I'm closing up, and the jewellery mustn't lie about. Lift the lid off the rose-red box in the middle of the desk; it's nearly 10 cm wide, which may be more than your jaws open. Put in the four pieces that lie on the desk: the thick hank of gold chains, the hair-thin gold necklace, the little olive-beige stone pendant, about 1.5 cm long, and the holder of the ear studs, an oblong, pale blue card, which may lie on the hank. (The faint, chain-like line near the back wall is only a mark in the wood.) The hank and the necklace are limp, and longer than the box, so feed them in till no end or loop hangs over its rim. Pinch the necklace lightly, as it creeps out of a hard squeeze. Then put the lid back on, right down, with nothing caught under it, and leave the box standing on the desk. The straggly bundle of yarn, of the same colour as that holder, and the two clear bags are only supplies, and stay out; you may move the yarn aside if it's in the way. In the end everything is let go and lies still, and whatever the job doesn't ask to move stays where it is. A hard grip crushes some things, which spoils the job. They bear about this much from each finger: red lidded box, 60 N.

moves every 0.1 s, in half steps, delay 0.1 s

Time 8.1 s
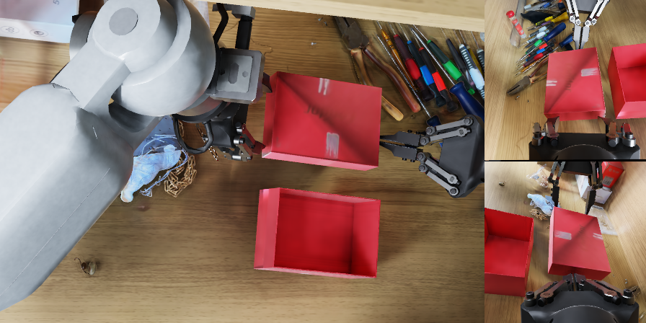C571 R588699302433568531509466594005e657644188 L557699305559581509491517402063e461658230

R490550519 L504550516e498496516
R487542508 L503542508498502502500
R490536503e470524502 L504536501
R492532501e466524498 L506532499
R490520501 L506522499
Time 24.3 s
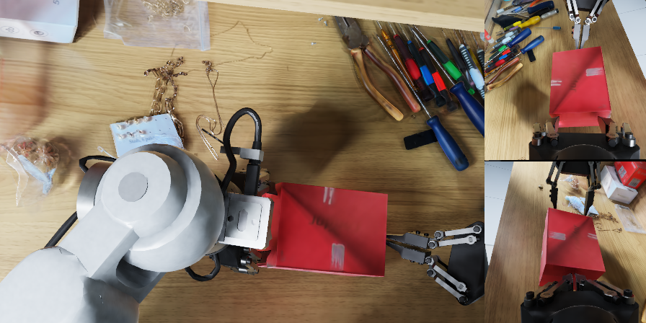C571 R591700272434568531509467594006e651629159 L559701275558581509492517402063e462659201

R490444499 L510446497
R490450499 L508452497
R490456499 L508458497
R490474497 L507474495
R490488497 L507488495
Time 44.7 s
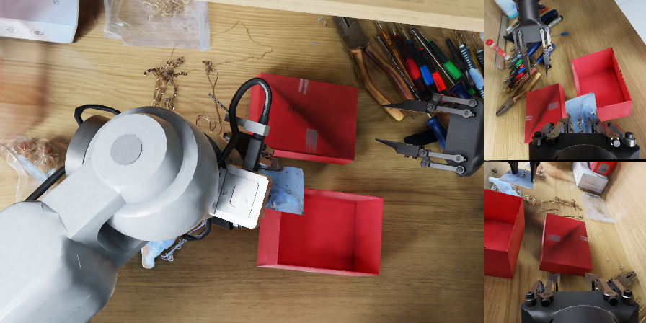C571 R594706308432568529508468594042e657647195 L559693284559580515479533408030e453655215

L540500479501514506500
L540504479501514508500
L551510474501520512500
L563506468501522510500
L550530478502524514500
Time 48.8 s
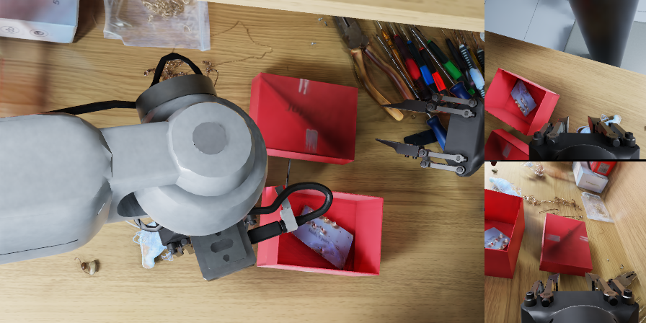C571 R594706308432568529508468594042e657647195 L541696268528595490409523467033e433623256

L424516489503516506500
L457508491502510502500
L459508493502510502500
L442512489502514504500
L434514488502514504500
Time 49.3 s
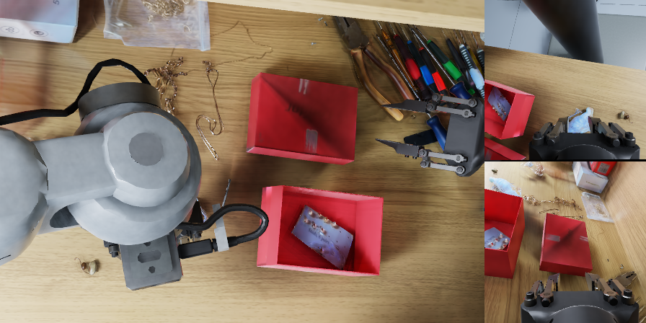C571 R594706308432568529508468594042e657647195 L526699266525596489405522479033e424614249

L458508489502510502500
L465508490502508502500
L467506490502508502500
L467508492500508502500
L475506493500508502500
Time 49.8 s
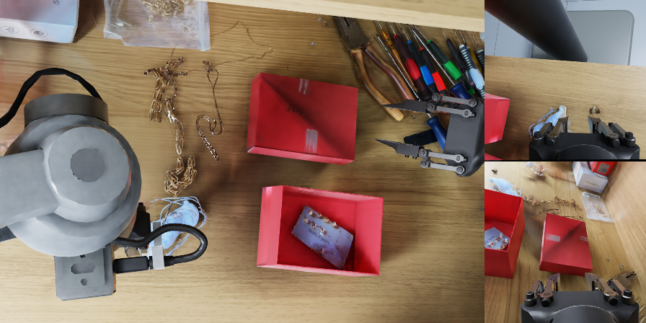C571 R594706308432568529508468594042e657647195 L515702265522597489403520488033e418607242

L477506495
L481504496500502500500
L485504494500504500500
L483504496
L485504494500504502500
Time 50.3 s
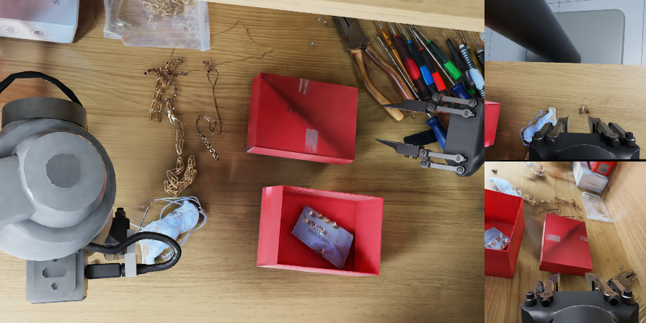C571 R594706308432568529508468594042e657647195 L510703264520597489402520492033e416604239

L485504496
L491502495
L496500497
hold
hold
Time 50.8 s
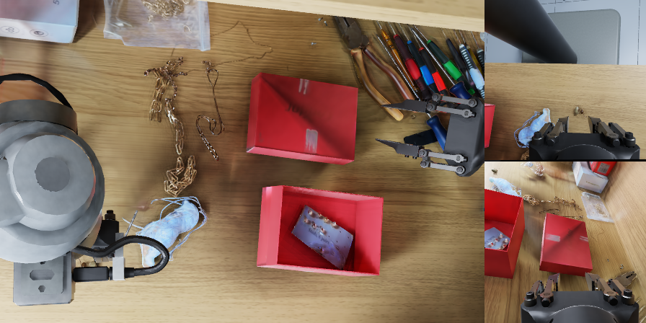C571 R594706308432568529508468594042e657647195 L508703263519598489402519494033e416603237

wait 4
L506524497500502496500
L511546495501502494500
L507560493499500494500
L509562493499498494500
L503546496
L501528494
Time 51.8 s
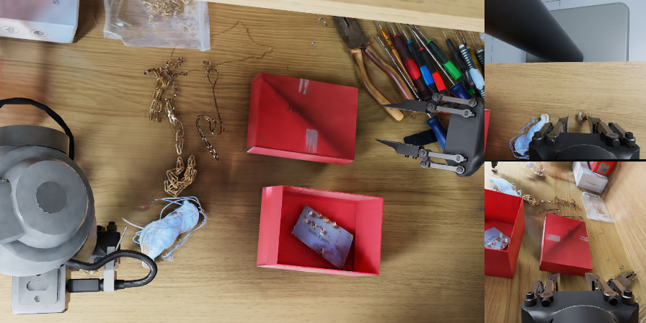C571 R594706308432568529508468594042e657647195 L511714262525596490403524495033e417607238

L500516502500500500494
L500514502500500500494
L498510500500500500488
L496508500498498500488
L496508499498498502488
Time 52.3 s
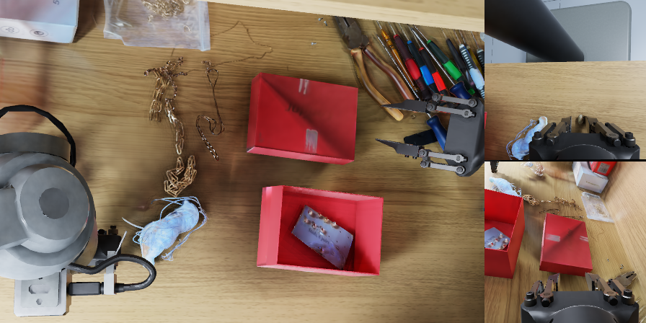C571 R594706308432568529508468594042e657647195 L511717262525596490403525495022e417608238

L496506499500500502490
L498504498500500500492
L500502500498498500493
L498502502500500500495
L499502504502500500495
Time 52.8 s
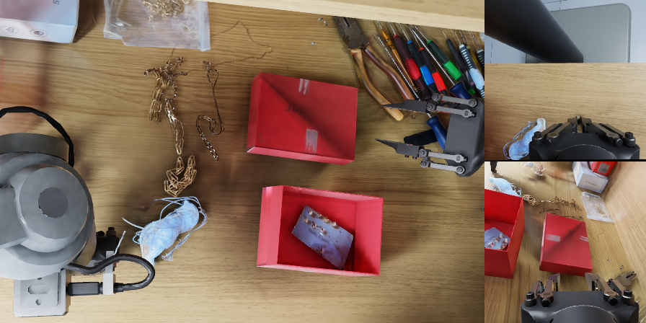C571 R594706308432568529508468594042e657647195 L511718261525596489403525495007e418609238

L496502500500500500495
L498502498500500502504
L498488500
L498474500
L504442501
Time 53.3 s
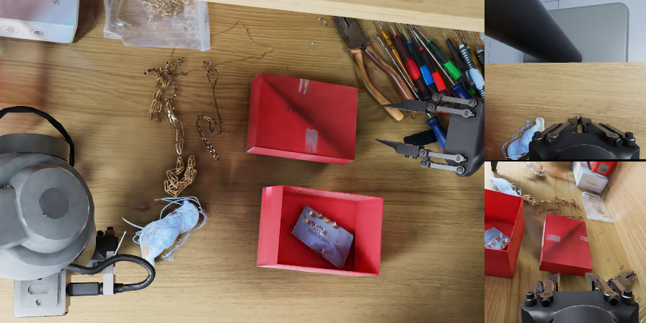C571 R594706308432568529508468594042e657647195 L510717261524597489403523495007e417608238

L506420501
L508444503
L508478503
L504494500
L504496501
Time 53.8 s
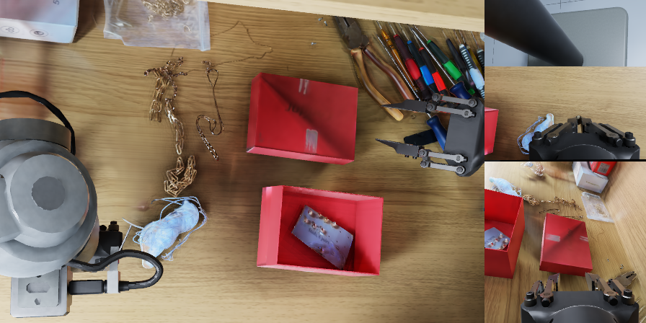C571 R594706308432568529508468594042e657647195 L510706262524596489403524495007e415603236

L504498501
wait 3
L515480504511498489500
L529462508524496479500
L531458502527496476500
L534458496525498477500
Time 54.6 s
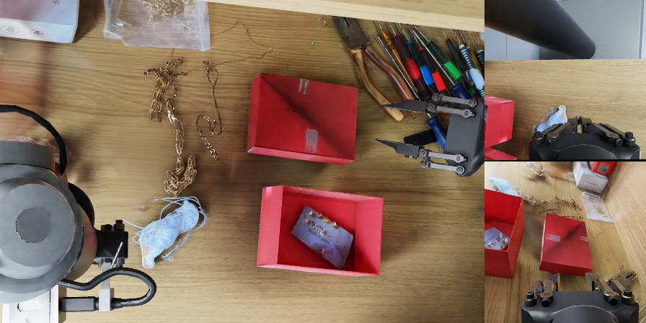C571 R594706308432568529508468594042e657647195 L515701264534594502406534497007e413599231

L534464496525496477500
L538470497527496476500
L548476496518496486500
L558478499507496491500
L553480504505498493500
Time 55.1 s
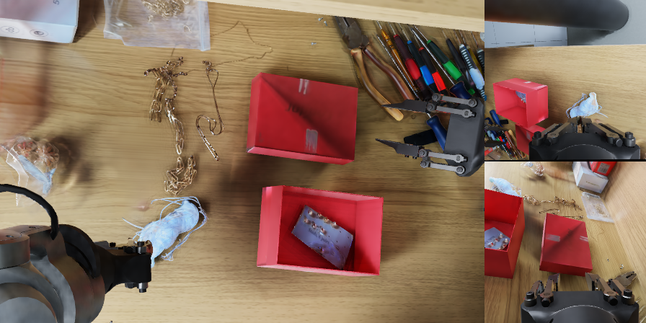C571 R594706308432568529508468594042e657647195 L525693266549584523414550503007e411595225

L551490506
L563496508498498500500
L574496513498496500500
L542498513e527558527
L543500509e531558522
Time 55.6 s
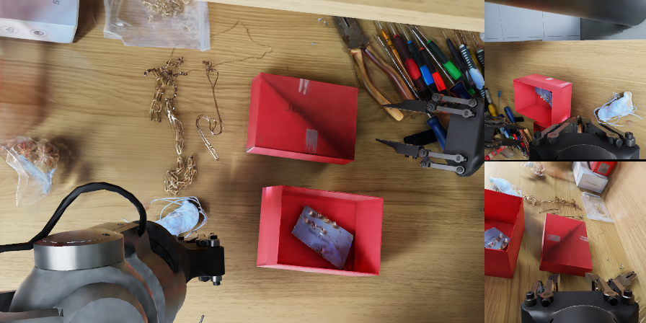C571 R594706308432568529508468594042e657647195 L541690268550583525414551501007e418611236

L556504511498496502500
L572502515
L542502511
L540502513500496502500
L554504515498494502500
